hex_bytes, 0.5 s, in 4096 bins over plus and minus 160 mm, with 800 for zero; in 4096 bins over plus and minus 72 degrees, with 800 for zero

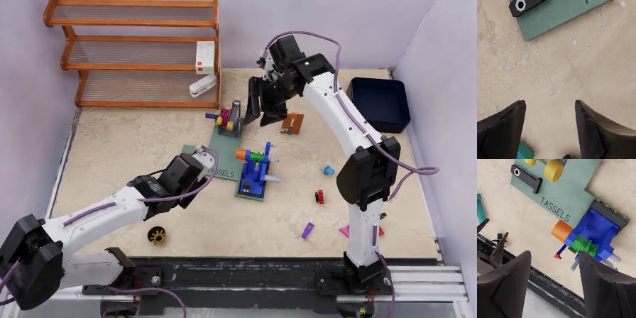R 53 758 539, -52 83 20, 85 47 22, 49. L -157 876 397, 6 77 64, 78 36 -51, 52. Camera 966, 1 88 48, 100 -1 0

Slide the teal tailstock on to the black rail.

91A98A8027CE8BEC2872C5A15FE75B7A75974AC685
